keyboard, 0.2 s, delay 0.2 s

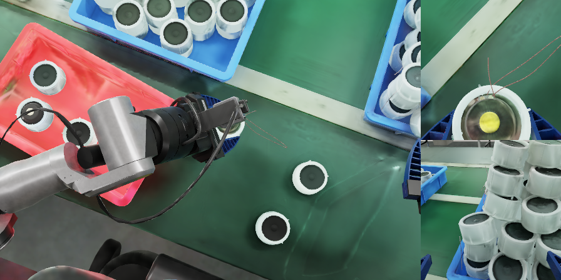R 390 810 114, 7 29 95, 99 5 -9, 102. L 31 939 186, 59 77 26, 36 4 -93, 62. Camera 1047, 0 99 16, 100 0 0

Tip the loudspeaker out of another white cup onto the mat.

L> d18 f22 s4 i13 e20 j5 x16
